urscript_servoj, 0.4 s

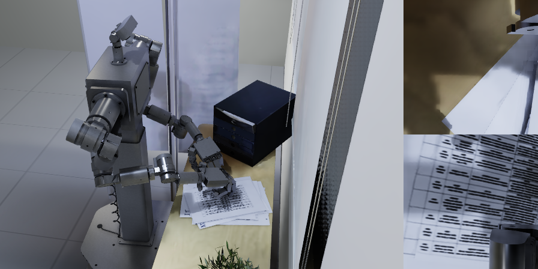R joints -116 123 -123 101 -11 -23 149, 391 -89 61, -21 15 -97, -98 0 21, 94, tips -59 -42 149, -89 -149 147, -64 -168 144, -6 -90 64. L joints -73 -100 -86 85 -81 -47 -64, 350 65 36, -16 3 -99, 87 -47 -15, 95, tips -60 62 142, -80 167 130, -60 197 128, -11 105 32. Camera 491 -1561 1374, -8 82 -56, 99 10 0
servoj([-2.0261, 2.1445, -2.1391, 1.7584, -0.1868, -0.4072, 2.5936]) # right
rq_move(62) # right
set_thumb([-0.059, -0.042, 0.149]) # right
set_index([-0.089, -0.149, 0.147]) # right
set_middle([-0.064, -0.168, 0.144]) # right
set_ring([-0.006, -0.090, 0.064]) # right
servoj([-1.2664, -1.7407, -1.5019, 1.4796, -1.4072, -0.8250, -1.1108]) # left
rq_move(67) # left
set_thumb([-0.060, 0.062, 0.142]) # left
set_index([-0.080, 0.167, 0.130]) # left
set_middle([-0.060, 0.197, 0.128]) # left
set_ring([-0.011, 0.105, 0.032]) # left

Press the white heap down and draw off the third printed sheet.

servoj([-1.9979, 2.1248, -2.1157, 1.7044, -0.1577, -0.3678, 2.5964]) # right
rq_move(57) # right
set_thumb([-0.059, -0.043, 0.149]) # right
servoj([-1.2705, -1.7450, -1.5056, 1.4379, -1.4358, -0.8209, -1.0660]) # left
rq_move(66) # left
set_middle([-0.059, 0.195, 0.128]) # left
